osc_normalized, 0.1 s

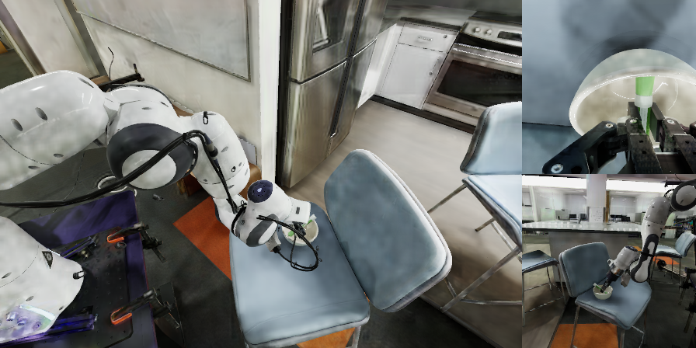R 688 -5 57, 47 5 -88, -1 100 5, 16. Camera 349 -415 849, 30 64 -71, 90 -44 -2

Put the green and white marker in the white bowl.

[0.000, -0.001, -0.003, 0.007, 0.000, 0.002, 0.29]
